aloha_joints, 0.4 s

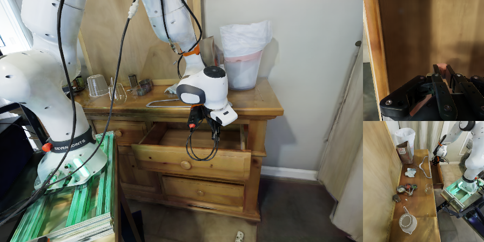R joints -20 36 20 -132 36 173 -5, 527 19 -113, 15 27 -95, 53 79 31, 15. Camera 208 -583 347, 24 85 -46, 94 -32 -11
[-0.341, 0.622, 0.345, -2.296, 0.632, 3.014, -0.094, 0.17]

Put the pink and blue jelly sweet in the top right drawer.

[-0.275, 0.834, 0.339, -2.114, 0.617, 3.085, -0.095, 0.00]
